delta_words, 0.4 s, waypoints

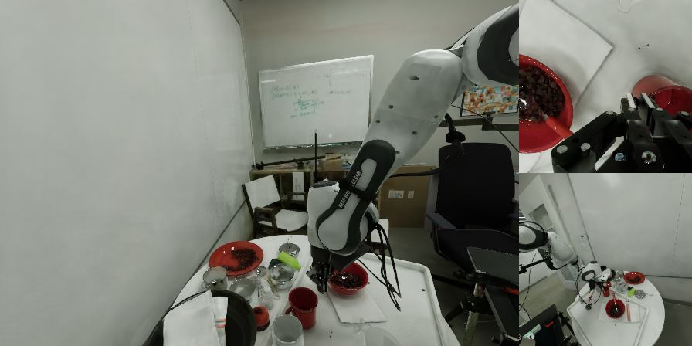R 158 516 543, -2 100 0, -82 -2 -57, 7. Camera 632, -2 24 97, 100 8 0

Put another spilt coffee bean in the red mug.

R left 53 down 15 near 3 tipright 1 close 7
